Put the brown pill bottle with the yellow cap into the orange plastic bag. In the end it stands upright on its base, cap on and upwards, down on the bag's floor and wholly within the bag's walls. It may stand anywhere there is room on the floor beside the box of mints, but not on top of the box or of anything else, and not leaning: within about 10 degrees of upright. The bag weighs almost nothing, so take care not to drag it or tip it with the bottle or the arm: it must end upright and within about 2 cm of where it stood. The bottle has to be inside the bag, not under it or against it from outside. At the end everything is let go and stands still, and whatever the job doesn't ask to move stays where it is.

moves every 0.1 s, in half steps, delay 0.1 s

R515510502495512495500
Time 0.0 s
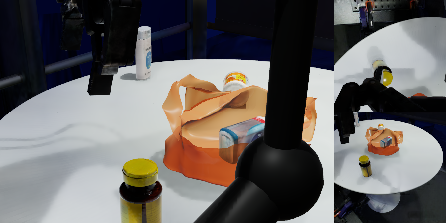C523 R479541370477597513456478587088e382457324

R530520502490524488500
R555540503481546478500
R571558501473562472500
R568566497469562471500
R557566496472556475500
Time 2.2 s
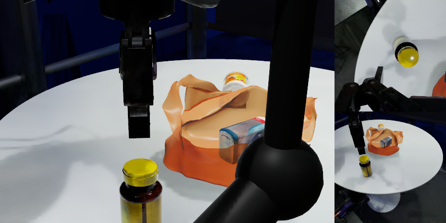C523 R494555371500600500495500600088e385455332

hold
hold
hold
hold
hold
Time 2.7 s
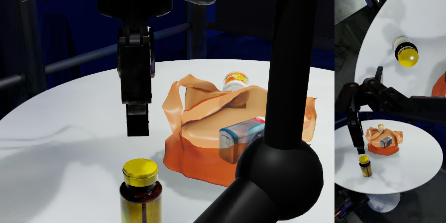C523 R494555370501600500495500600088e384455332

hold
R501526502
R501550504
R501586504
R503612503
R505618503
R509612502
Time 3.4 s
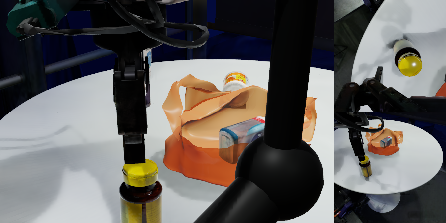C523 R493565371502600501495499600088e386454333

R511588501497500505500
R513568501
R513542502
R511524503
R511514501
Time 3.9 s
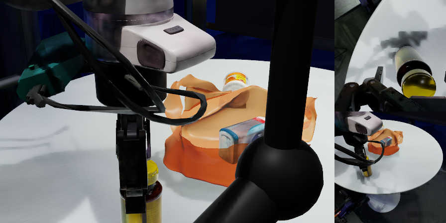C523 R492578371501600500495500600088e395452336

R509508502
R509508502
R509508502
R509508502
R509506502
R507504504
R507500504
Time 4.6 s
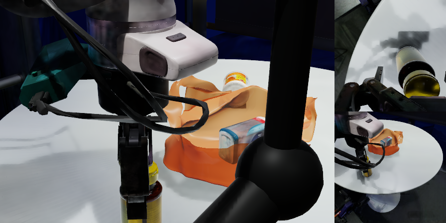C523 R493579370501600500495500600088e397452337

R505498505
R502498506
R499498502
hold
hold
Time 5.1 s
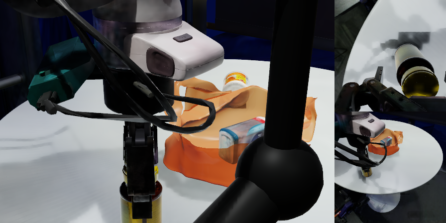C523 R494580371500600499495501600088e399452338

hold
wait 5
R496498499501500502460
R496498499501500502460
R498498499501500502460
R498498501502500499460
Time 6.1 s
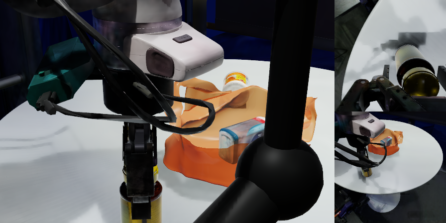C523 R494580371500600499495501600063e399452338

R501496502502500499460
R501496502502500499460
R501496502502500499460
R501496502502500499460
R499496502
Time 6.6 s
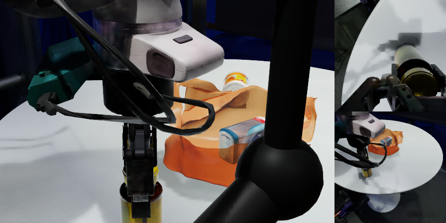C523 R494580371500600499494501600051e398452338

R499496502
R499496502
R499498502
R499482502
R499466502
R499432504
R503406510
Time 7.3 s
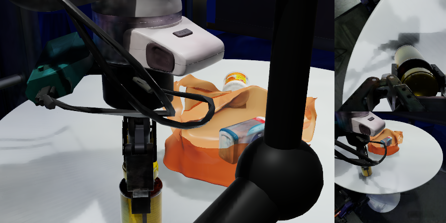C523 R494577371500600500494500600051e397452337

R515378531
R525360553
R547372591
R563392619
R580432642496506501490
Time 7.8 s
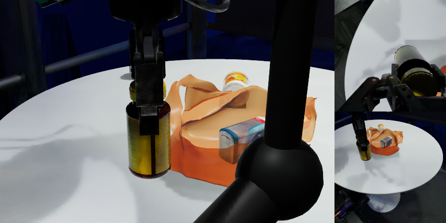C523 R497554378501600502492498600051e390453334

R592468657493508504490
R598504653493508506490
R598526647492508509490
R589538622494508508490
R577538603494508508490
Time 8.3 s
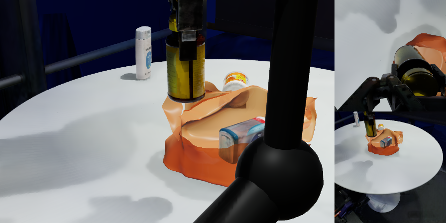C523 R508544403503600502491498600051e404452343

R559538575496508507490
R542536553497508505490
R528530534497508503490
R518524520497510503490
R515520515499510502490
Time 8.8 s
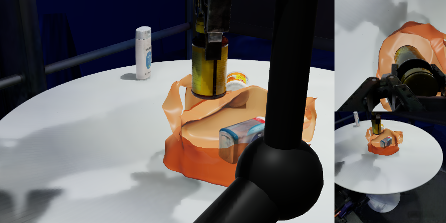C523 R516547414501600501491499600051e416453351

R512520513499508502490
R512520511497508503490
R512522511497508503490
R512520511497506503490
R510516507
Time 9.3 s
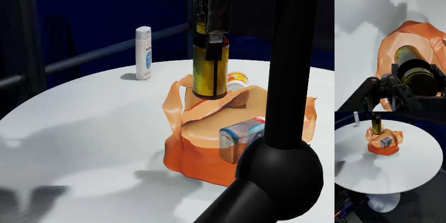C523 R516548415500600501493499600051e417453352

R507510504
R506502498
R501496496
R498494494
R498494494
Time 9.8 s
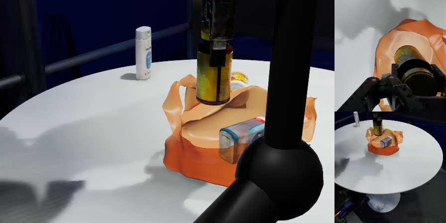C523 R518550416499600500495500600051e420454354

R496496493
R496496493
R496498493
R496498495
R496498495
R496498495
R496500495
R496502495
R496504495
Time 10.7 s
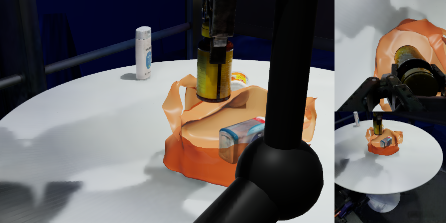C523 R518549416499600500495500600051e420453353

R497504497
R499502496
hold
hold
hold
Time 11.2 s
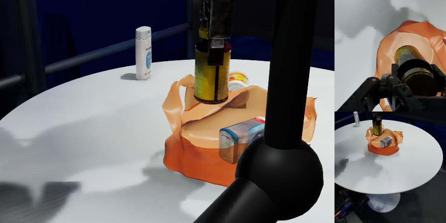C523 R517550415499600500495500600051e419453353

hold
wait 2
R504522507
R507542510
R508570512
R508592512
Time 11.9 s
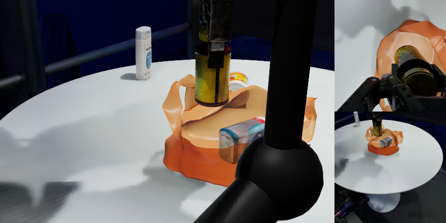C523 R517552415500600500494500600051e420453353

R510608512
R510614512
R509606510
R509596510
R509576510
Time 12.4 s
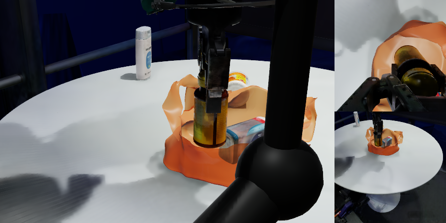C523 R517569416500600500494500600051e425455356

R509562510
R507544510
R507532510
R507522509
R507516509
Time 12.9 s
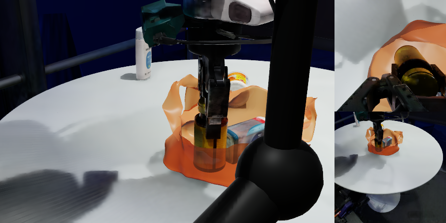C523 R517578416500600500494500600051e429456359

R507512509
R507512509
R505512509
R505512509
R504510507
R504504507
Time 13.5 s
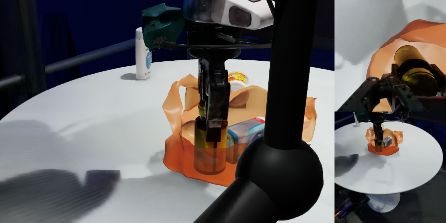C523 R518579416500600500494500600051e429457359

R505502505
R505502505
R505502503
hold
hold
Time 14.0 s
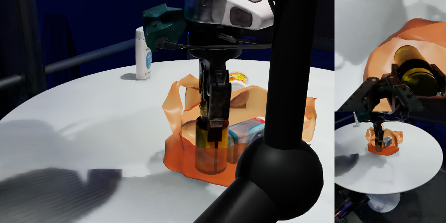C523 R518579417500600500494500600051e430457360

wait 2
R498502499
R498502499
R498502499
R498502499
R496502499
R496502499500502500516
R496502499500502500516
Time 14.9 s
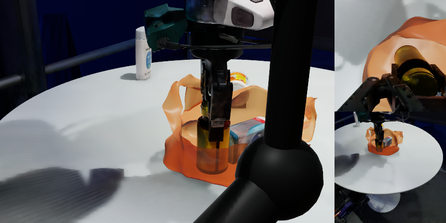C523 R519579417500600500494500600051e430457360

R496502499500500500516
R496500499500500500510
R498494501
R500490500
R501488502
